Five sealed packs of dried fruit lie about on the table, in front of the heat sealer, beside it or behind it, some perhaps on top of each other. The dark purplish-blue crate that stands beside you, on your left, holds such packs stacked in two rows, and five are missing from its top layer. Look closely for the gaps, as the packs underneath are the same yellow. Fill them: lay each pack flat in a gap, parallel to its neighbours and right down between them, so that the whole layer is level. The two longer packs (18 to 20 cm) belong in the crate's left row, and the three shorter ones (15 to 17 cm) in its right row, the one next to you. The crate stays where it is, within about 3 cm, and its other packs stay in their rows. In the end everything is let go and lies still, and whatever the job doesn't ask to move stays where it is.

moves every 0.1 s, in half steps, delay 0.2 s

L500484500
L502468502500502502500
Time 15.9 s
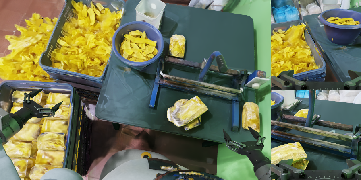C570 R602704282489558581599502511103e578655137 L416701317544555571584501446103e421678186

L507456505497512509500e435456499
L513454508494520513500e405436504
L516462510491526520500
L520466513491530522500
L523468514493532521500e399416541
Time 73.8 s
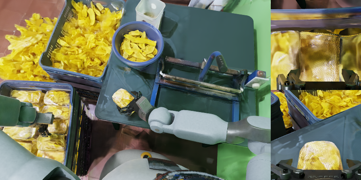C570 R484749327445566551570503571103e607666266 L390766293500600499493499400079e390600280

R504438499 L508438497
R509432494 L526440508
R516430489 L543444513e513448494
R527432481 L556450517500504500500e515454495
R533438476 L558454517500506498500
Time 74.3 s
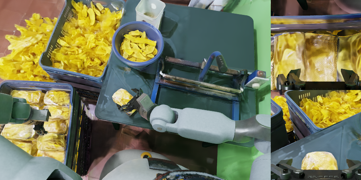C570 R487733326445566551570503571103e613660265 L395751296500600500492500400079e393587279

R540448471 L562458518500508498524
R543450468 L560460518500508498524
R545458468 L566462517500508498518
R543462468 L566464521500508498506
R540470471 L570470521500510498500
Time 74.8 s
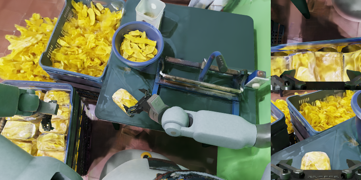C570 R497722320445566552570503571103e623654260 L407741300500600500487500401102e397579280

R534476474 L568472521500512498500
R527482479 L570476517500514498500e511490506
R525484482e522470488 L570478519500514498500e511494506
R522488484e519470493 L574482518502514498500
R520488487 L572486518500514500500
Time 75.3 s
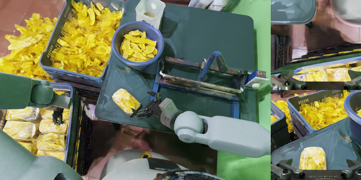C570 R506716314445566552570503571103e632647254 L425734307502600501476501403103e403575283

R516490487 L575492512500514498500
R516492487 L574494516500516498500
R514492487 L573498512500516498500
R516492487 L573500514500518500500e526514532
R514490489 L571504512498518500500e528518534
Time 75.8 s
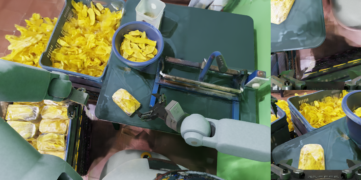C570 R509714312445566551570503571103e635643251 L441733312503600501464502407103e408575289

R516492489 L573508512498518498500
R509494492 L568510517500518500500
R503498495e503486506 L568512517500518502500
Re500488510 L568514517500518502500
L568516517500518500500e545526537
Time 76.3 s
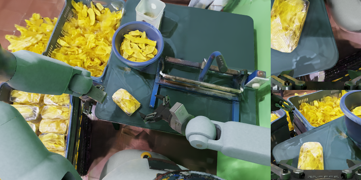C570 R512713310445566551570503571103e638641248 L458734316503600501450502414103e418579298

L561516516498516502500e540526532
L560514516500514502500
L553512515500512502500
L544512511500512502500
L536510510500510502500
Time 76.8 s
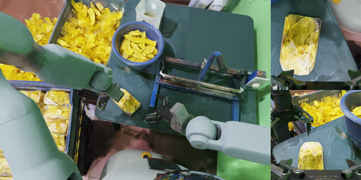C570 R512713310445566551570503571103e638640249 L474738320502600500438502421103e429584306

L532508507498508502500
L527506506498506502500
L527504506
L523504504500504500500
Re499492508 L521504505500506502500
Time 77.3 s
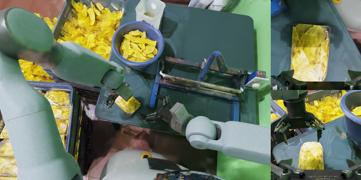C570 R512713310445566551570503571103e638639249 L482740323501600500433501426103e437586310

Re499490508 L512502502
L512502502
L510502500498502500500
L514502500
L514502502500504500500
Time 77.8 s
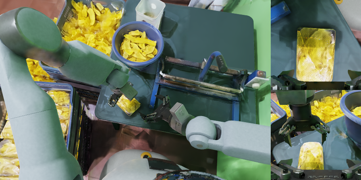C570 R512713310445566551570503571103e638639250 L485741324500600500431500428103e441587311

L514502502
L514502502498502502500
L510500500
L508500499e496506501
L503500495e490506500
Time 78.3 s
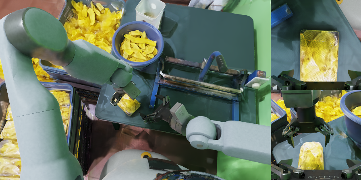C570 R512713310445566551570503571103e638639250 L487741325499600500430499429103e443588311

hold
hold
hold
L503524495500504500500
L507548493
L505552495
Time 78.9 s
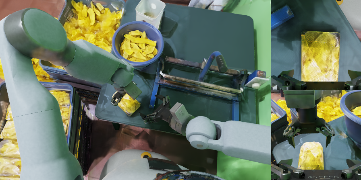C570 R512713310445566551570503571103e638639250 L488742324499600499429499429103e443590312

L500542500
L499528506
L499520504e490524504
L499510504500502500460e488518502
L500506500500500500460
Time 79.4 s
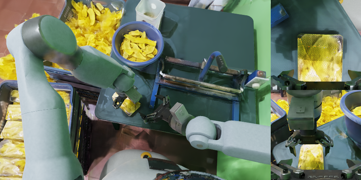C570 R512713310445566551570503571103e638639250 L488752323499600499428499430103e445597314

L502502502500500500460
L502500502500500500477
L502500502500500500479
L500500502500500500480
L500480500500500500480
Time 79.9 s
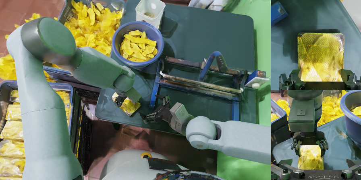C570 R512713310445566551570503571103e638639250 L488752323499600499428499430073e443597314

L500460500
L495430497
L492412491502500498490
L468406479503500495490e422428456
L443408465503502493490e399432440
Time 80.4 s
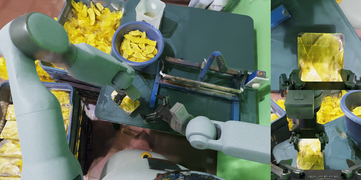C570 R512713310445566551570503571103e638639250 L487740324500600500428500430072e437590309

L427418451502502489490
L424426446502502488490
L419434443504500487490
L424434444506502487490
L426430444506502485490
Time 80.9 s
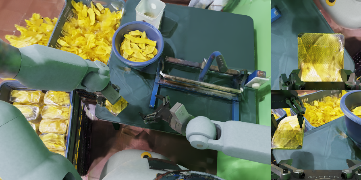C570 R512713310445566551570503571103e638639250 L469721315508600504428509431072e412575289

L428428445506500485490e385484323
L431424451506500485490e416478315
L437420452506500485490
L462450476507500491490
L489482494
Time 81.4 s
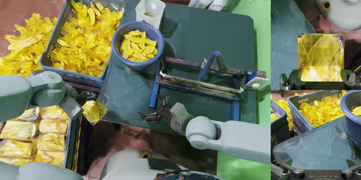C570 R512713310445566551570503571103e638639250 L449703302521597508429521433072e390567255

L505498495
L506498497
L506500497
L504500497
hold
hold
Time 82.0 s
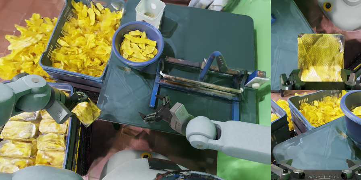C570 R512713310445566551570503571103e638639250 L448701301522597510430523433072e391563246

hold
L495512493496494499490e501502506
L478542477489480496490e503502520
L443580453483462493490e506506536
L400610425479448497490e508510547
L359624398477438506490e508514558
L324618371478436516490e508520561
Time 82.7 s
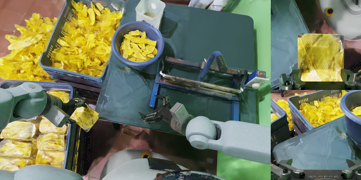C570 R512713310445566551570503571103e638639250 L439714293525597507448519417072e391564251

L299596351482442525490e510522557
L300562347483454531490e509522551
L332530366487468531490e507518539
L388512415493482521490e504514526
L449502460496492511490e502506512
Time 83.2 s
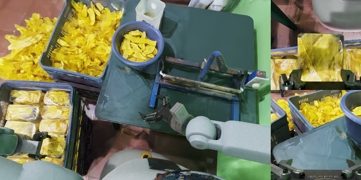C570 R512713310445566551570503571103e638639250 L396734259505600501489501401072e393568263

L483500493
L494500501
L494500501
L494500499
L496500499
L496500501
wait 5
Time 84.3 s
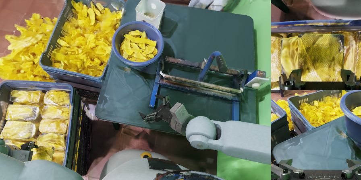C570 R512713310445566551570503571103e638639250 L390735255500600499493499400072e392572265

L500530500
L500558498
L504572497
L500570500
L500572502
L500572500
L498568502
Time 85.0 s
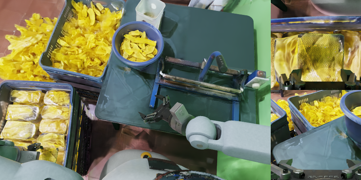C570 R512713310445566551570503571103e638639250 L390753254500600499493499400072e383587260

L496562503
L496548503
L498538502
L500524502500500500514
L500516502500500500507
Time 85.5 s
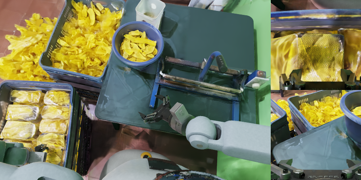C570 R512713310445566551570503571103e638639250 L390765254500600499493499400072e377599254

L498508500
L502504500
L502492500
L504480499
L504466499
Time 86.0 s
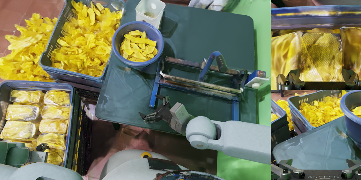C570 R512713310445566551570503571103e638639250 L389766255499600499493499400079e377600254

L509458494
L510428496
L512400496
L512386498500502498524
L515386493500500498524
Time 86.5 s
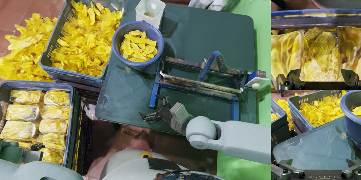C570 R512713310445566551570503571103e638639250 L388751255499600499493499400079e383587260

L513434494500500498518
L511480494500500498506
L511500494
L510500496
L508500497
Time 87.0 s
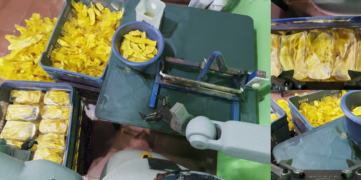C570 R512713310445566551570503571103e638639250 L389737255499600499492499400103e392571266

L506500499
L506500499
L504500499
hold
hold
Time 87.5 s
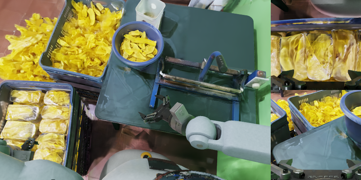C570 R512713310445566551570503571103e638639250 L389736254499600499492499400103e392571266

hold
hold
hold
hold
hold
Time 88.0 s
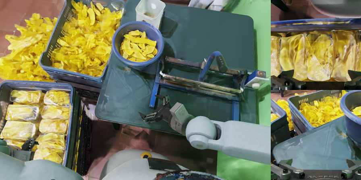C570 R512713310445566551570503571103e638639250 L389736254499600499492499400103e392571266

hold
hold
hold
hold
hold
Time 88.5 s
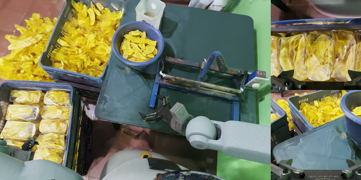C570 R512713310445566551570503571103e638639250 L390736254499600499492499400103e392571266

hold
hold
hold
hold
hold
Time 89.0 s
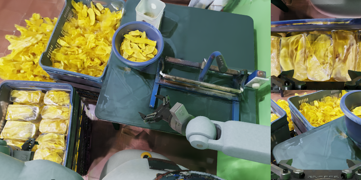C570 R512713310445566551570503571103e638639250 L390736254499600499492499400103e392571266

done
